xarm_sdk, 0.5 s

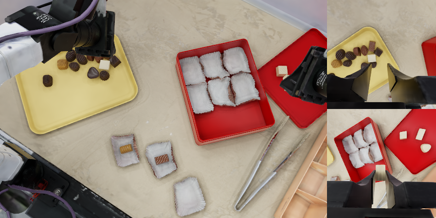R 484 -120 171, 44 45 -78, 40 -87 -28, 20. L 361 304 106, 52 10 -85, 37 -92 12, 38. Camera 153 -2 751, 22 14 -96, 53 -85 0
right.set_servo_cartesian([484.0, -119.8, 171.4, -160.1, -34.4, 13.3])
right.set_gripper_position(196)
left.set_servo_cartesian([360.7, 303.6, 106.4, 171.7, -31.2, 26.1])
left.set_gripper_position(375)

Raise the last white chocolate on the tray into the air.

right.set_servo_cartesian([534.6, -153.3, 123.9, -179.3, -43.5, 30.1])
right.set_gripper_position(80)
left.set_servo_cartesian([350.5, 315.0, 74.8, 177.1, -25.5, 24.9])
left.set_gripper_position(368)
